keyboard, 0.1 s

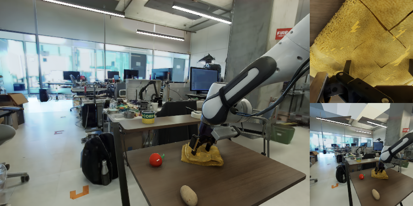R 232 352 670, -12 97 19, -87 -1 -49, 89. Camera 361, 1 17 98, 100 -4 0

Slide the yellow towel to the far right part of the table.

> a4 r17 s2 e3 j1
